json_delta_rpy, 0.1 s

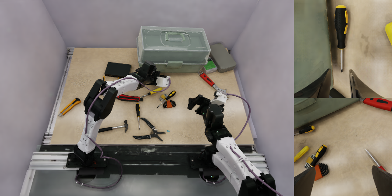R 278 -265 131, 95 0 -32, -14 -90 -40, 92. L 483 -15 68, 57 -44 -70, -76 6 -65, 31. Camera -159 14 975, 48 -1 -88, 0 -100 1

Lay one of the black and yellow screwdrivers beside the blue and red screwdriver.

{"left": {"position": {"x": 0.6, "y": -0.2, "z": -0.7}, "rotation": {"roll": 0.1, "pitch": -0.1, "yaw": -0.3}, "grip": 0.33}}
